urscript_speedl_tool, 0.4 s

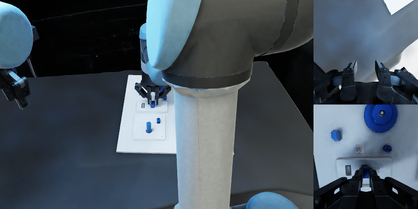R -11 680 652, 0 100 0, 100 0 -4, 12. L -317 412 406, -2 100 0, 82 2 -57, 36. Camera 723, 0 73 68, 100 0 0

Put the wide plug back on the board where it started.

speedl(in_tool([0.003, 0.000, -0.020, 0.00, 0.00, 0.00]), a=5) # right
rq_move(255) # right
speedl(in_tool([0.000, 0.000, 0.000, 0.00, 0.00, 0.00]), a=5) # left
rq_move(148) # left
